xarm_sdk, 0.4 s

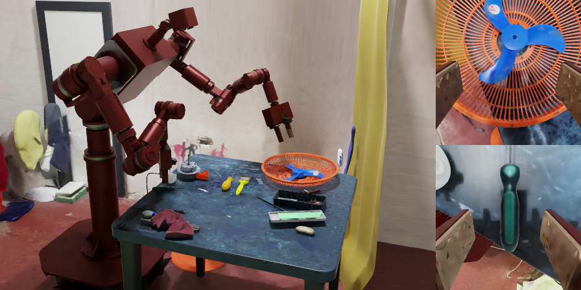R 178 -141 68, 1 0 -100, 59 -81 0, 46. L 581 226 167, 41 -17 -90, -38 -93 0, 66. Camera 960 -1679 830, -32 88 -34, 94 34 0
right.set_servo_cartesian([177.6, -141.2, 68.1, 179.9, -0.3, 36.2])
right.set_gripper_position(528)
left.set_servo_cartesian([581.1, 226.0, 166.7, 180.0, -26.1, -22.2])
left.set_gripper_position(753)

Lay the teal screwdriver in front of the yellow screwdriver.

right.set_servo_cartesian([177.1, -144.5, 46.4, 180.3, 0.1, 36.7])
right.set_gripper_position(471)
left.set_servo_cartesian([581.2, 226.0, 166.8, 180.0, -26.2, -22.2])
left.set_gripper_position(745)
